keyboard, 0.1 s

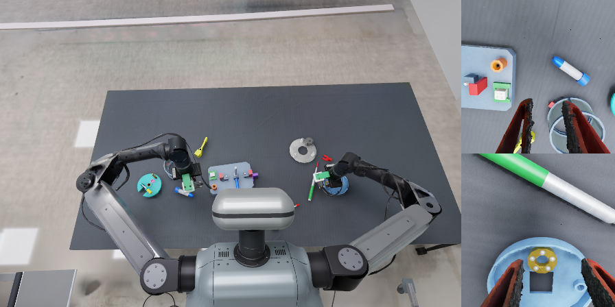R 435 1143 356, -3 100 0, -12 0 99, 40. L -182 972 313, 3 99 -14, -98 0 -21, 23. Camera 1189, -2 92 40, 100 2 0

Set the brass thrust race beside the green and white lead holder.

R> d1 L> x1
